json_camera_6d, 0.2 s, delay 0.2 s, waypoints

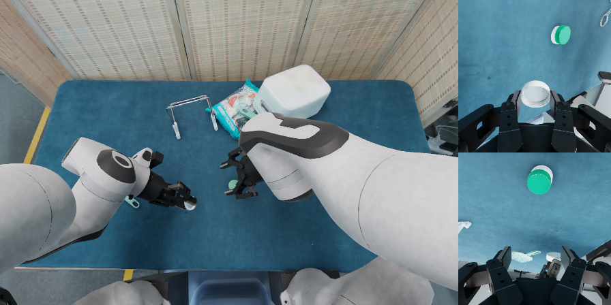R -6 76 748, -66 31 68, 18 95 -26, 65. L -125 145 760, 66 46 60, 75 -37 -55, 37. Camera 864, -2 -37 -93
{"right": {"position": [-0.006, 0.076, 0.748], "rotation": [0.731, 0.050, 0.681, 0.177, 0.949, -0.260], "gripper": 0.065}, "left": {"position": [-0.125, 0.145, 0.760], "rotation": [0.030, -0.811, 0.585, 0.750, -0.368, -0.549], "gripper": 0.037}}

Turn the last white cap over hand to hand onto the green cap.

{"right": {"position": [-0.013, 0.062, 0.747], "rotation": [0.585, 0.104, 0.804, 0.150, 0.961, -0.233], "gripper": 0.065}, "left": {"position": [-0.118, 0.118, 0.756], "rotation": [0.140, -0.849, 0.510, 0.563, -0.355, -0.746], "gripper": 0.000}}
